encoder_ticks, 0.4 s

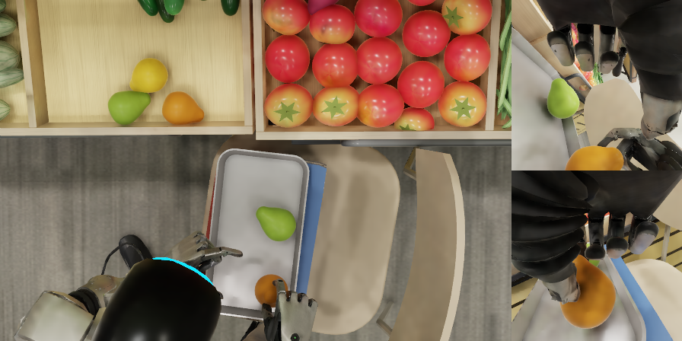R joints 20 -12 3 -2 -71 -23 -24, 49 -106 268, 1 52 -85, -100 0 -1, 34, tips -7 -87 141, -9 -133 139, 5 -90 98, 16 -92 90, 31 -98 80. L joints -5 18 -27 27 55 -49 48, 67 -19 322, 1 -96 -26, 99 -3 14, 68, tips -24 65 139, -23 152 133, -3 95 93, 11 99 86, 25 101 78. Camera 359 -71 1457, -10 7 -99, 39 -92 -10
2279,1915,2081,2025,1240,1781,1778,34,-7,-87,141,-9,-133,139,5,-90,98,16,-92,90,31,-98,80,1989,2252,1738,2359,2668,1485,2599,68,-24,65,139,-23,152,133,-3,95,93,11,99,86,25,101,78

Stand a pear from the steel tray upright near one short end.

2249,1910,2081,2076,1239,1775,1758,28,-7,-87,141,-9,-133,139,5,-90,98,16,-92,90,31,-98,80,1989,2252,1738,2359,2668,1485,2599,66,-24,65,139,-23,152,133,-3,95,93,11,99,86,25,101,78
